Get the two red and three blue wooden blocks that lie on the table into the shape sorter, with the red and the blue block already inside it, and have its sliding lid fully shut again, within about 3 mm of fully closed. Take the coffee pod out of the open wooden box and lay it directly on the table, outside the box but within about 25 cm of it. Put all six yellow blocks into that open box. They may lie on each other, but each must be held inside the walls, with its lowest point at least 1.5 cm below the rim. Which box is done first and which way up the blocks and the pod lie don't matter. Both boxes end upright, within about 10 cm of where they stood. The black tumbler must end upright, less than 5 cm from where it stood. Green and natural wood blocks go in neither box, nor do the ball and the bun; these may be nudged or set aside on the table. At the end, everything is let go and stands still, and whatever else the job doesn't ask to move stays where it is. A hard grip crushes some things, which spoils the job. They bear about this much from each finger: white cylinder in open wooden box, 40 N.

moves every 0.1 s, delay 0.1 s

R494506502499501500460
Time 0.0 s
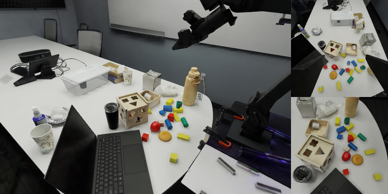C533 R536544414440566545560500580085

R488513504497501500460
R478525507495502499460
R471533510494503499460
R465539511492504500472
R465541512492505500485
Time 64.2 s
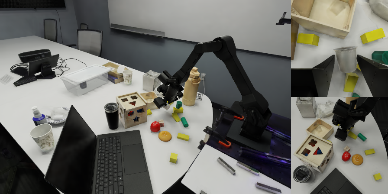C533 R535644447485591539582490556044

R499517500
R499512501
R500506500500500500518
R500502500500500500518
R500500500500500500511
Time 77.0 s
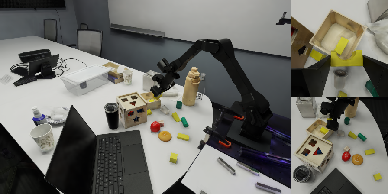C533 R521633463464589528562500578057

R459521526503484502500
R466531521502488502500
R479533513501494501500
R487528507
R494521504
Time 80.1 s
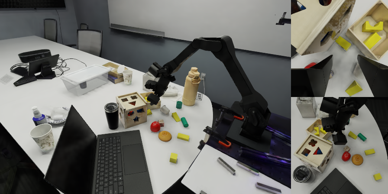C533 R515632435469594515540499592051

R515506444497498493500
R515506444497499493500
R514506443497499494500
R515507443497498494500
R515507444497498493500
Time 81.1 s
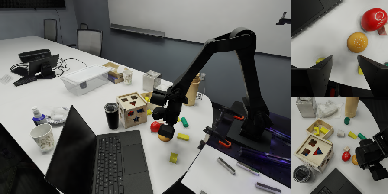C533 R531637379492600504534499594051

R513505450497498495500
R510504463497499496500
R508503474498499497500
R503501489
R501500496
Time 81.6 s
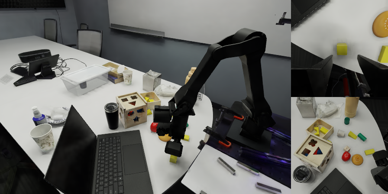C533 R537639360500600500531500595051

R500500501
hold
hold
R500510499
R500520499
R500527499
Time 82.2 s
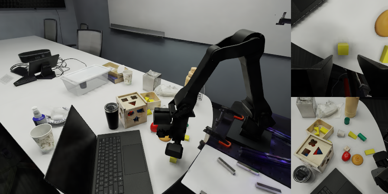C533 R537642360500600500531500595051

R500530499
R500524500
R500516500
R499507500499500500469
R499502500499500500469
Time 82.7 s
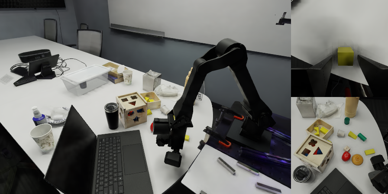C533 R537653359500600500531500595043

R499500500500500500484
R500500500500500500495
R500500500500500500494
R500500500500500500494
R500500501500500500504
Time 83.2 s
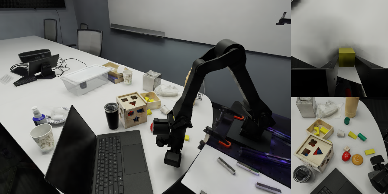C533 R537653359500600499532501595026

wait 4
R500490500
R500481501
R496477519502497501500
R494478537504495502500
R491482552505493504500
R491487557506491504500
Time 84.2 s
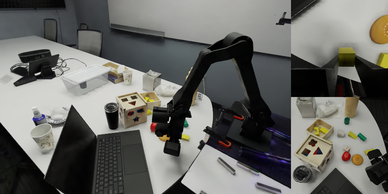C533 R535644368498600502527499596026

R490489560506491503500
R489488560507491503500
R490488560506492503500
R491489560506492503500
R490489559506491503500
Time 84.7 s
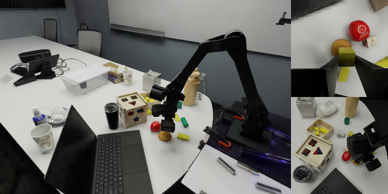C533 R529639398491599511513491599026

R490489558507491502500
R491488559507491502500
R491488560507492502500
R490488559507492502500
R491488559507492502500
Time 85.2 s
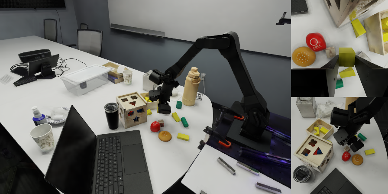C533 R524634427485597520499480598026

R491488559507491502500
R491488559507491501500
R491488558507492501500
R490487558507492501500
R490493558507492501500
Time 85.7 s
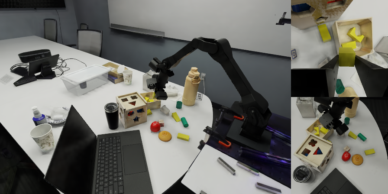C533 R519629457478594528485469594026

R491497559507492500500
R493518546505494500500
R494536533502495499500
R497541515
R499534506
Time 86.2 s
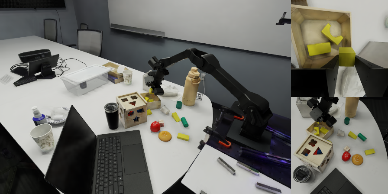C533 R515637479475591532475462589026

R500523501
R499516500499500500500
R499507500499500499514
R500502501500500500511
R500499501500500500507
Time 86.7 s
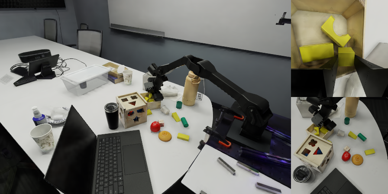C533 R514646479475592531474463589035

hold
hold
hold
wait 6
R500491499
R500482499
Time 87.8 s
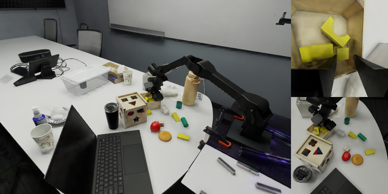C533 R514646479475592531474463589035

R503468495500501500500
R504458491499502501500
R512472473496505502514
R518489458494508503514
R522506448493510503506
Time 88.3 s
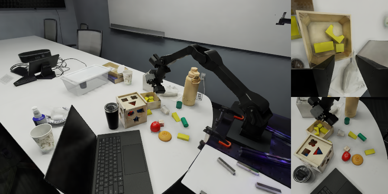C533 R517631473475592530479465591047

R522508448493510503500
R522508449493510504500
R522509449493510503500
R521509449493510503500
R521509449493510503500
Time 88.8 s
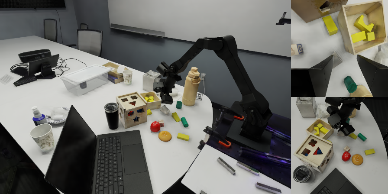C533 R529635447476594523497476597048

R522509448493510503500
R522509448493511502500
R522508448493511502500
R522508448493510502500
R522509448493510502500
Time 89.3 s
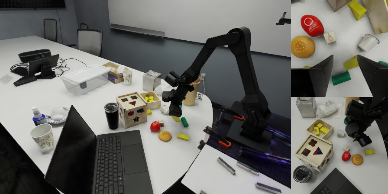C533 R541638421476596516516487598048

R521509448493510502500
R521509451493510502500
R519507455494510501500
R514505467495507501500
R510504477497505501500
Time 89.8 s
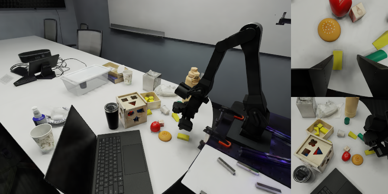C533 R551642398476597510533499595048

R504501490
R501500497
hold
hold
hold
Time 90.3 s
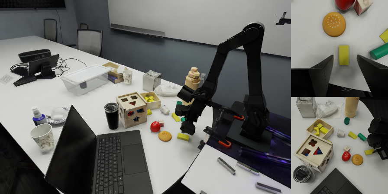C533 R553642394476597509536500593048

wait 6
R497509501
R497520501
R494526503
R493529503
R494523503
R496517502
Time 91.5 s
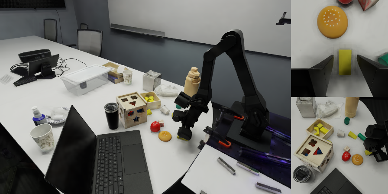C533 R551653395475597509535500594048

R498508501500500499471
R499503500500500499471
R500501500500500500484
R500500500500500500495
R501500499499500500494
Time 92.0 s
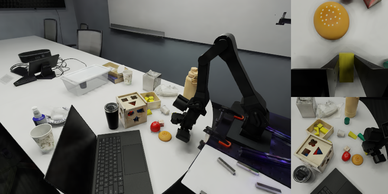C533 R550656395476597509535500594025

R500500500500500500494
R500500500500500500504
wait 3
R500491500
R500481500
R491476517501497501500
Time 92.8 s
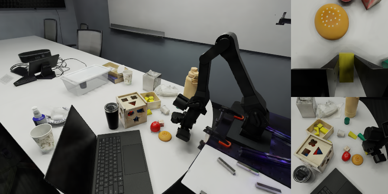C533 R550653395476597509535500594025

R482475533501494502500
R474478546501492503500
R473482550501491503500
R472484552501490503500
R472485552501490503500
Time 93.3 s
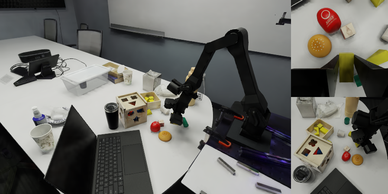C533 R539643413472596507525500597025

R472484552502490503500
R472484551502490503500
R472484551502491503500
R472484551502491503500
R472484552502491503500
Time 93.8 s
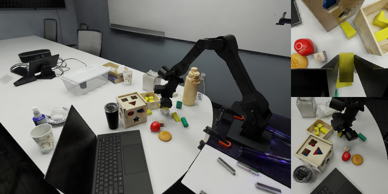C533 R525637439466594504508499600025

R472484552501490503500
R474497547501491503500
R477510543501492502500
R486524525499495500500
R494527510
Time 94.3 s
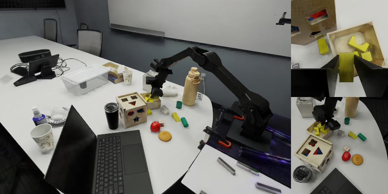C533 R512637462462592499494498600025

R498524501
R499516500
R499507500499500500514
R499502500499500500511
R499499501500500500507
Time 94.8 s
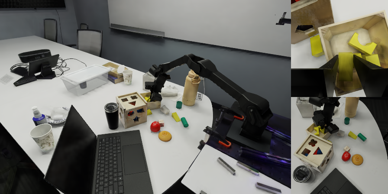C533 R512645463463593497493500600034

hold
hold
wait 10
R500490499
R500481499501500501500
R506466496502505501500
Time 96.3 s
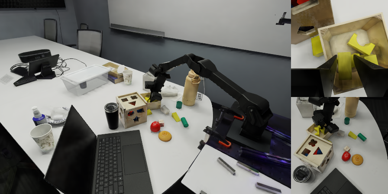C533 R512643462463593497493500600034

R511456492502509501500
R526477480501523500516
R537500471501534499516
R546518464500539499507
R544516466502539501500
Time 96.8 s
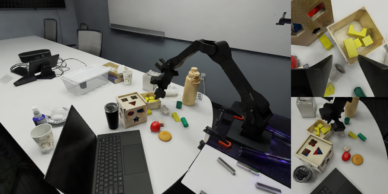C533 R523634454466593513528497596051

R544516466502539504500
R544517466503539505500
R542516467504536507500
R540515468504534508500
R530510477504525507500
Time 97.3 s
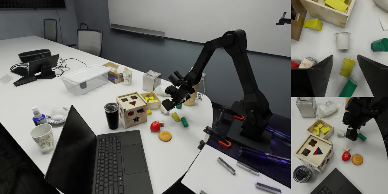C533 R545641437476590537581497559050

R521507484503517506500
R509502494502507503500
R503500498
hold
hold
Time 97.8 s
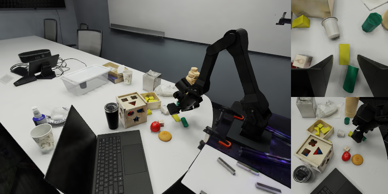C533 R552644431479587545591500541050

R498507505
R496515510
R495522514
R493524515
R495520511
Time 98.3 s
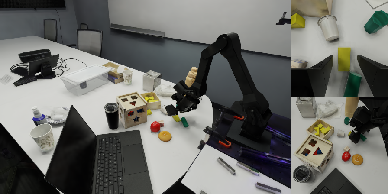C533 R551650435480587545591500541050

R496513509
R498506504501500500470
R499502502501500500470
R501500500500500500483
R501500500500500500495
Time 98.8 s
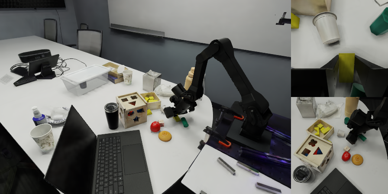C533 R549655438479587546591500541026

R501501500500500500495
R500501499500500500495
R500500500500500500505
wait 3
R500492500
R500483500
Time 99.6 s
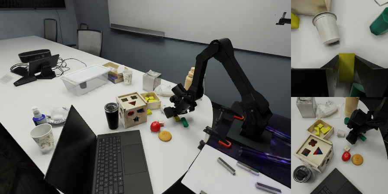C533 R549654438479587546591500541026

R493470508
R486462515500502500500
R477459526501503501500
R472463531500504501500
R468472538500503501500
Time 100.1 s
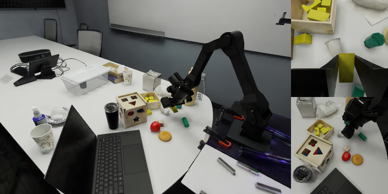C533 R543640445481587546592500539026

R466480541501503500500
R465491543
R464497543500502500500
R464500544500502501500
R465502544500503501500
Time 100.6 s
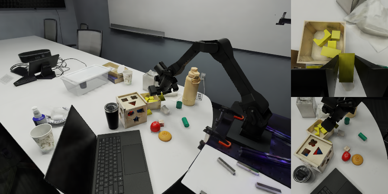C533 R525634465483587547594500535026

R468506540
R471508536
R481516523
R490520512
R497519504
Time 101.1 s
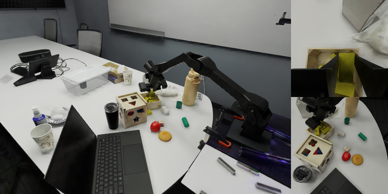C533 R512640481483587547594500533026

R498513502
R499505501501501500514
R499501501501501500511
R500498501500500500507
hold
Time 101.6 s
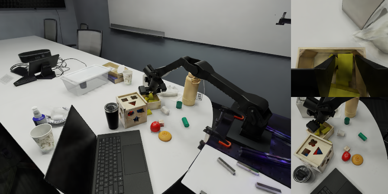C533 R511645481484587547595499533038

R499498500
hold
hold
hold
hold
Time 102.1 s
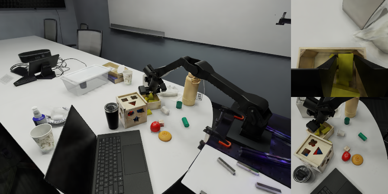C533 R511645481484587547595500533035

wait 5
R500492500
R500484500
R509478492497500499500
R518478485494500498500
R527492478490500497493
R531506474488500497493
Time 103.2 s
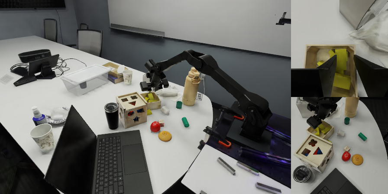C533 R516636478486589543595500532034

R524517480491500497495
R514520488495500498505
R505517496
R502515498
R500508499499500500472
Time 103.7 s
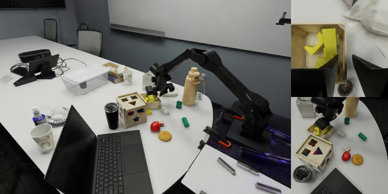C533 R524643471489594533595500532028

R500503499499500500472
R500500500500500500487
hold
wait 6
R498500504
R494500508
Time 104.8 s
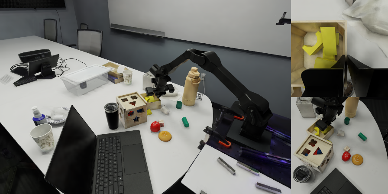C533 R524644471489594533595500532003

R493499510
R493500510
R494499509
R495500506
R498500503500500500526
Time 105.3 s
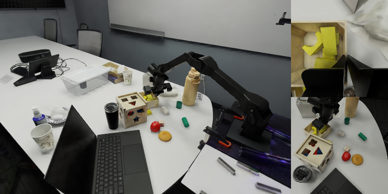C533 R521644475489594533595500532003

R499500501500500500526
R500500500500500500521
hold
hold
hold
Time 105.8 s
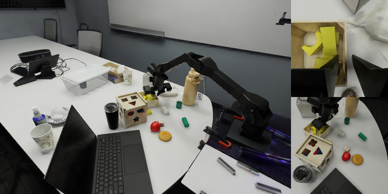C533 R520644476489594533595500532027

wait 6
R500492499
R500484499
R497480490497510504523
R494480482494521507523
R491485475492529510512
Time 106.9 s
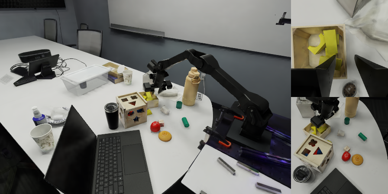C533 R520638474489594532597503524046

R491488472492532510500
R491494471492533510500
R491498472492533509500
R490503472492533509500
R490506472492533509500
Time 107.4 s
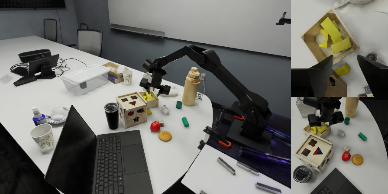C533 R515634460491596525593517468050

R490510472492534508500
R489511472492534507500
R490512474492532507500
R492514475493529506500
R495512482495521504500
